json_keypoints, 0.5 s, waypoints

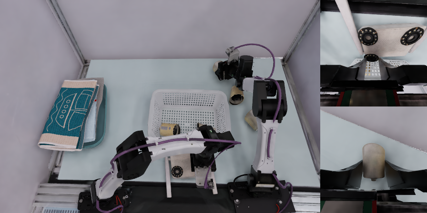R 616 -294 39, 85 35 -38, 37 -93 -2, 64. L 140 -104 63, -2 0 -100, 5 100 0, 40. Camera -171 24 959, 54 3 -84, -5 -100 -6
{"right": {"points": [513.1, -335.7, 85.1, 600.2, -255.0, 39.8, 631.1, -332.6, 38.1]}, "left": {"points": [142.5, -104.5, 183.2, 141.8, -74.6, 63.2, 138.9, -134.4, 63.2]}}

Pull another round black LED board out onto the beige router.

{"right": {"points": [523.0, -331.8, 81.8, 619.7, -270.1, 40.8, 635.3, -309.2, 40.5]}, "left": {"points": [138.3, -106.3, 169.9, 140.0, -95.4, 50.0, 138.7, -115.5, 49.8]}}
